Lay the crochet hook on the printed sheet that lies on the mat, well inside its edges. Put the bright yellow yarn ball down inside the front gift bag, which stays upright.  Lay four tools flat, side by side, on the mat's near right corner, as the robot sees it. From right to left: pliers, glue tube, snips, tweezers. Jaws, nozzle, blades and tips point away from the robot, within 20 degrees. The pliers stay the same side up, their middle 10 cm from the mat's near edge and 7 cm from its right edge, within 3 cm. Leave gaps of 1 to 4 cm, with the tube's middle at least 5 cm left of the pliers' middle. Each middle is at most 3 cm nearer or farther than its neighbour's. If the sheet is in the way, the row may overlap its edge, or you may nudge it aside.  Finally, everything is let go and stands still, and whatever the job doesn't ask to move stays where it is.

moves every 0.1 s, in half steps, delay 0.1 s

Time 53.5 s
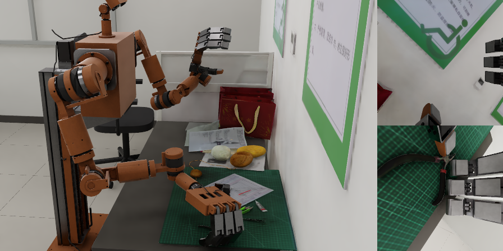C520 R525714564499600508534493594018e411677601 L538612790592538492537407493121e476658785

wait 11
R490502499500504502500
R484500500500506502500
R476500503500508500500
R470500505500508500500
R470500505500508502500
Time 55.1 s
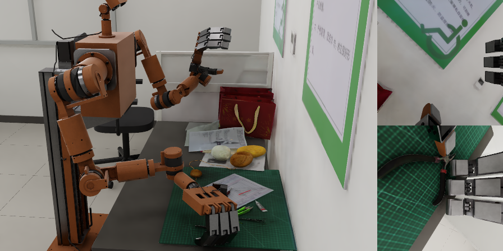C520 R521714564499600508539492592018e409677603 L538612790592538492537407493121e476658785

R472500505500506502500
R473500507
R473502507
R475502507
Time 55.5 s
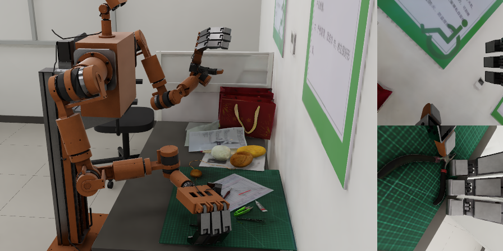C520 R516714565499600509541492591018e407677604 L538612790592538492537407493121e476658785

R476502505500502500500
R478500502
R484500502
R484502504
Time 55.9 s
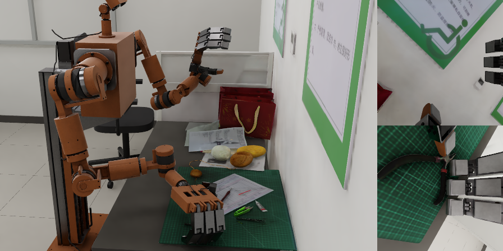C520 R512714566500600509542492590018e403677604 L538612790592538492537407493121e476658785

R484502504
R484500502
R486502502
R486502502
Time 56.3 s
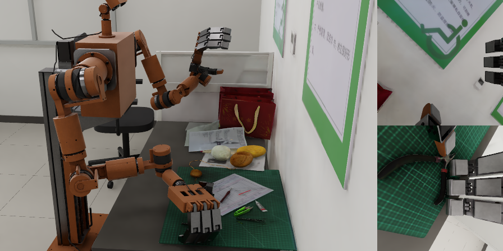C520 R509714567500600509542492591018e400677605 L538612790592538492537407493121e476658785

R488500501
R488502503
R488502503
R490502501
